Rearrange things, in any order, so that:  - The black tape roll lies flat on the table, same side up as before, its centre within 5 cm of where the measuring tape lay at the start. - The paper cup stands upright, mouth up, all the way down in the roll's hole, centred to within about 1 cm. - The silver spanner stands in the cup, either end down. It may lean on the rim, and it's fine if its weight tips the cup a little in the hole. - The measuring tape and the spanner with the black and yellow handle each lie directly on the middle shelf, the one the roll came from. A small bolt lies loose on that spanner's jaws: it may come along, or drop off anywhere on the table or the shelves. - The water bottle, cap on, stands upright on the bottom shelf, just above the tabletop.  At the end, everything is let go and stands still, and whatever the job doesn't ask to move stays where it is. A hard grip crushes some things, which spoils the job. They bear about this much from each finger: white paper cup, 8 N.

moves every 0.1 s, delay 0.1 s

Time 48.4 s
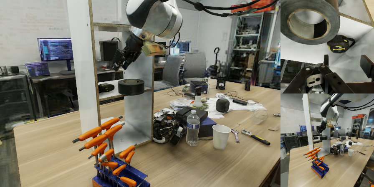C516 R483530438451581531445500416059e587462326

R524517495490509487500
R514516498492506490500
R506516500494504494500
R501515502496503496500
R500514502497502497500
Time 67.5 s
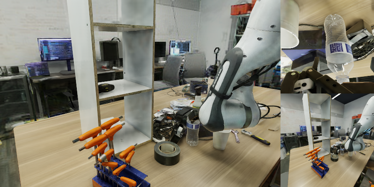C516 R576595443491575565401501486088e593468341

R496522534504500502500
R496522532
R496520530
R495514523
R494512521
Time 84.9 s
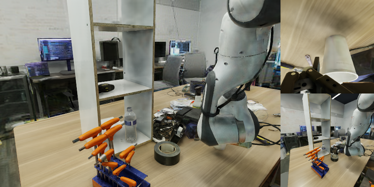C516 R602612436524580555408500540088e573478345

R503499500
hold
hold
hold
R499500498
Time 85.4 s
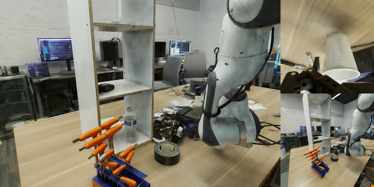C516 R604612436524579556408500540088e574478345

R499500498
R499500498
R499500498
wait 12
R504506509503500499500
R508512518505501498500
R513521528506501497500
R518529536505501497500
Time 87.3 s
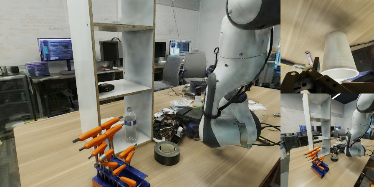C516 R604612438524577558408499539088e573480348

R519531540504501497500
R518531540502501498500e496541535
R515526535
R511522531
R509516523
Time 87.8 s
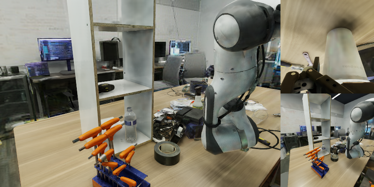C516 R608620448526575560408499540088e572489356

R507511517
R506508512
R505507509
R505506508500500499494
R506507507500500499494
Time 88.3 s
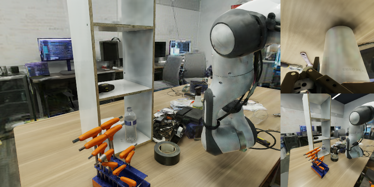C516 R609621450526575561408499540087e572492358

R506506506
R504505505
R502503503
R499501501
hold
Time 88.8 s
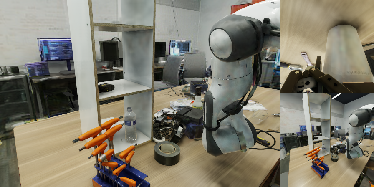C516 R610623452527575561408500540082e572494360

R498499499
R498499498
R498499498
R498495498
R498491498
R499487498
R499484498
R499480497
R500478496
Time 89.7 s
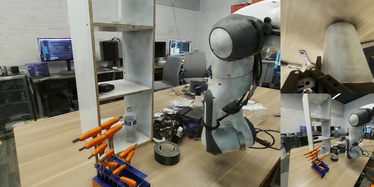C516 R610622453526574562408499540082e572493359

R501475493
R501473491
R502478489497500499500
R502484488497500499500
R502489488497500499500
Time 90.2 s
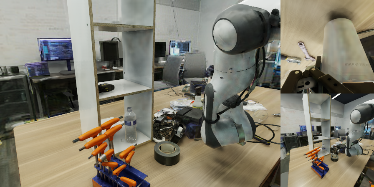C516 R609615455526574562409498540082e573489356

R503493489
R503494489
R503494490
R502494492
R500495494
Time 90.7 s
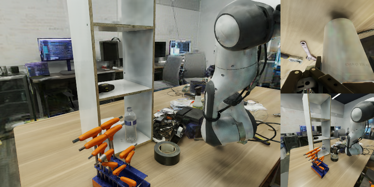C516 R610614453527575561408500540082e573487355

R500497497
hold
hold
R501501502
R501501502
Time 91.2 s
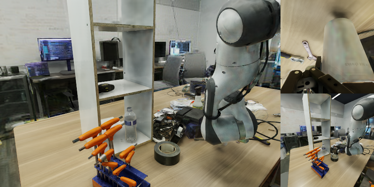C516 R610613452527575560408500540082e573485353

R500501502
R500501502
R500501502
R500501502
R500501502
R500501502
R500501502
R500501502
R500501502
R500501502
R500501502
R500501502
R495490501501499500500
R490479499501498500500
R476468496501494501500
R462459492501492502500
R454458486501490503500
R451460481500489503500
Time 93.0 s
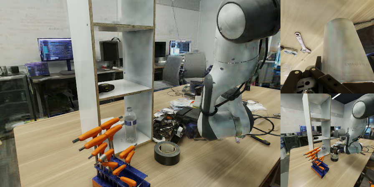C516 R603606454524573564407500536082e572482349

R452467477499489503500
R455471476499489503500
R469480478498492502500
R469483479498492502500
R467484479498492502500
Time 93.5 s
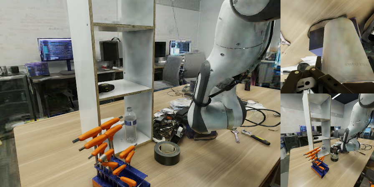C516 R586595451514572568403497523082e571475339

R475487482499494502500
R470488481499493502500
R467489480498492502500
R461489480498490501500
R457489479498490502500
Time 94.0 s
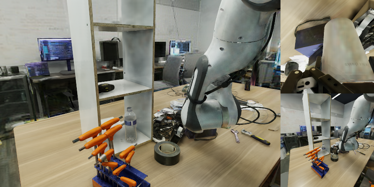C516 R574592447508572569401497515082e571472333

R456490478498489502500
R456491477498490501500
R457494477498490501500e500491480
R456496477498490500500
R457500478498490500500
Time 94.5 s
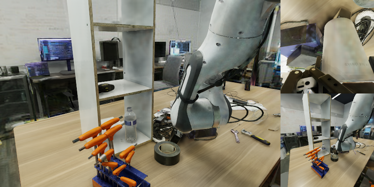C516 R556590442499572569400496503082e569471327

R458504478497491499500
R462512480497492499500
R465516484498493498500
R475514490499495498500
R481518494499497498500
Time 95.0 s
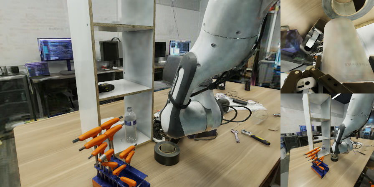C516 R541592435493574567400498491082e565471323

R485520496
R487521497499499499500
R488520498
R491515500
R494512501
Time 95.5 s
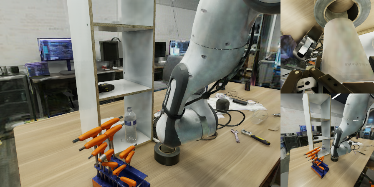C516 R537599432493575566401501488082e560475323

R496511502
R497510503
R497510503
R497510503
R496508502
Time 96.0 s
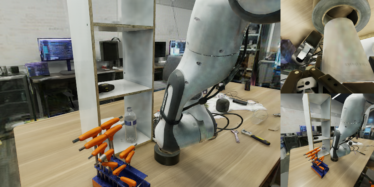C516 R536603432494576565401502489082e557478324

R496505502
R496502502
R496500502
R497500502
R498500502
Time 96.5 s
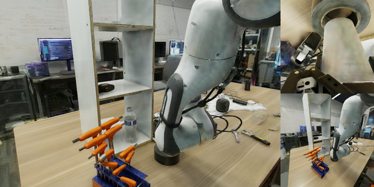C516 R535604432493575565401501489082e556479325

hold
hold
hold
hold
hold
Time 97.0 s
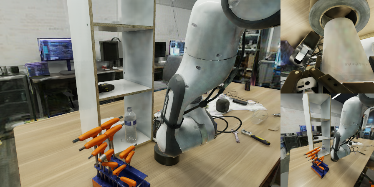C516 R535604433492575566401500489082e557479327

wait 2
R501506500
R501513500
R501520500
R501524501
R501520502
R500518503
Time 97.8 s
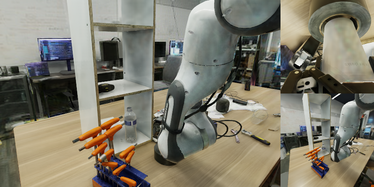C516 R535609432492575565401500489082e555482329

R500515503
R500513503
R500512503
R500509503
R500508502
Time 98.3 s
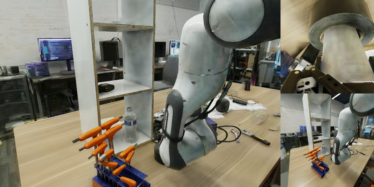C516 R536615432493575566401500489082e553486332

R500508502
R500509502
R500508502e493508500
R500505502e494506499
R501502503
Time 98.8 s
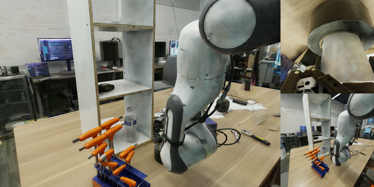C516 R535618431492575565401499489082e552488333

R502499504
R501498504
R501497504
R501498503
hold
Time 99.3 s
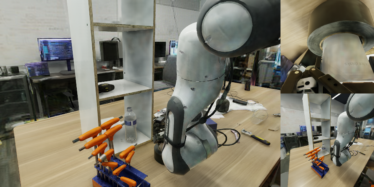C516 R536618432492575566401499489082e551489333

hold
hold
hold
hold
hold
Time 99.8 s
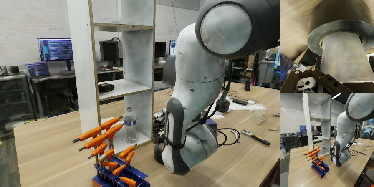C516 R535618432492575566401500489082e550489333

hold
hold
hold
R501500499499500500506
R501500499499500500506
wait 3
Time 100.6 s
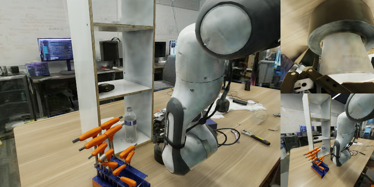C516 R536618432492575566401500489088e550489333

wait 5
R500496495
R501494490498500500500
R501492484
R503491479497499499500
R504489473496499499500
R505487470496499498500
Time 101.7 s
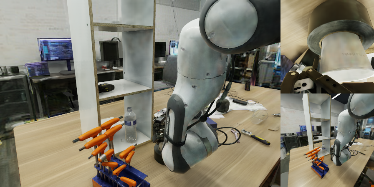C516 R535617430492576564401499489088e552486331

R507485469496499498500
R508485470496500498500
R514486473496501498500
R519487477495502498500
R529487482494503498500
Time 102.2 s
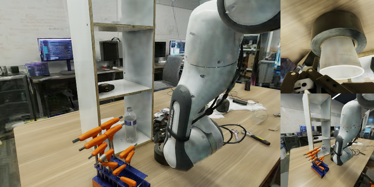C516 R537613423493579560401499489088e556480327

R536487487493503499500
R542488492493504499500
R543489495492504500500
R544491500493504500500
R543492504493504500500
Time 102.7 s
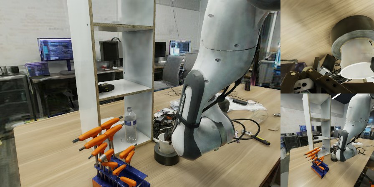C516 R549611421497584554400500495088e564473326

R544494508494504500500
R544496511494504499500
R544498515495505499460
R543499517495505499460
R541500521496505499460
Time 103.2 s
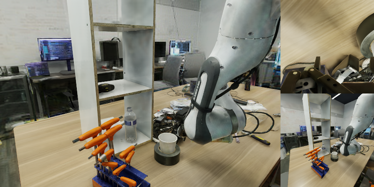C516 R566610425502589546400501503080e574469331

R539501525496505499462
R537502527496505499472
R536503527496504499481
R535504528496504499491
R536505528496505499500
